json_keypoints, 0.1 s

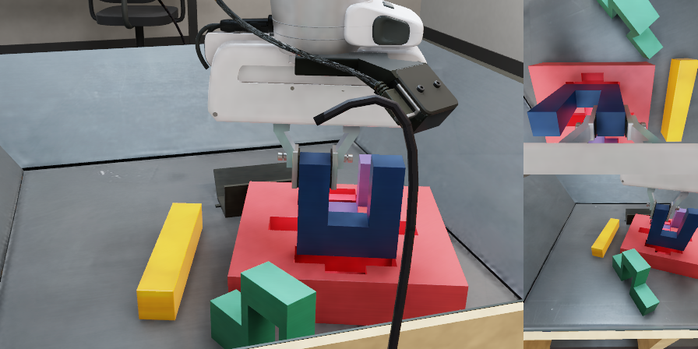R 628 -176 140, 0 2 -100, -94 33 0, 30. Camera 430 -727 390, 23 89 -39, 97 -25 0
{"arm": {"points": [627.3, -178.6, 259.9, 651.2, -184.1, 139.8, 604.4, -167.7, 140.0]}}

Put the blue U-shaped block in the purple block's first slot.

{"arm": {"points": [622.6, -173.9, 263.6, 632.4, -176.9, 143.6, 613.5, -170.4, 143.6]}}
